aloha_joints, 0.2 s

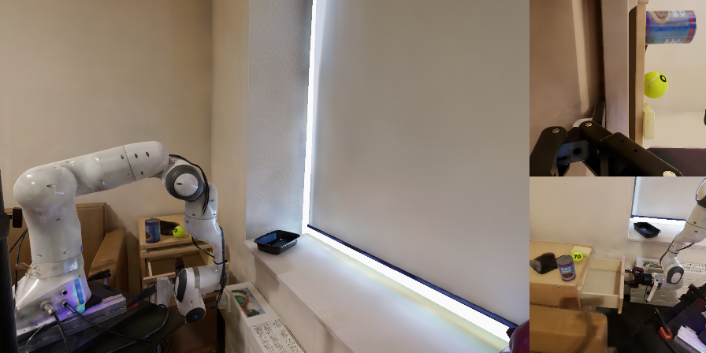R joints -37 75 8 -111 90 93 -95, 483 59 -47, 56 83 7, -2 -7 100, 86. Camera -374 -823 518, 88 45 -12, 46 -89 2
[-0.648, 1.305, 0.135, -1.939, 1.565, 1.629, -1.667, 1.00]

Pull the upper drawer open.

[-0.665, 1.355, 0.123, -1.888, 1.534, 1.587, -1.688, 1.00]
